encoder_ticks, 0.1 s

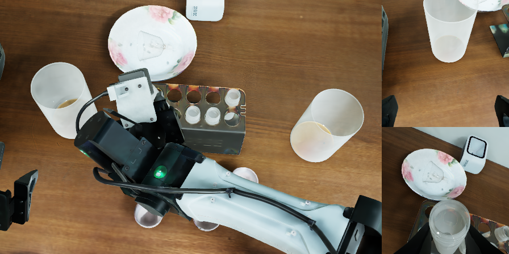R joints 59 96 69 -23 51 23, 318 44 208, 87 -1 -49, 14 -95 29, 28. L joints 36 31 37 -57 36 36, 193 270 196, 75 -17 -64, -22 -98 0, 86. Camera 4 3 856, 38 -4 -92, 1 -100 4
2723,3138,2832,1785,2623,2315,28,2462,2402,2469,1395,2460,2461,86

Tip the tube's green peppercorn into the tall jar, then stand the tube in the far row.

2725,3142,2836,1780,2635,2317,24,2462,2402,2469,1395,2460,2461,87
